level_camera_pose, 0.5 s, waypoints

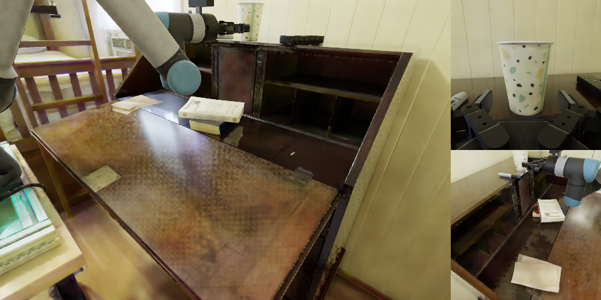R 42 0 846, 77 -2 63, 63 0 -77, 85. Camera 294, 1 47 88, 100 -2 0
R510500462577498563563500423085

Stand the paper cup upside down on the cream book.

R523500472577500563563500423085
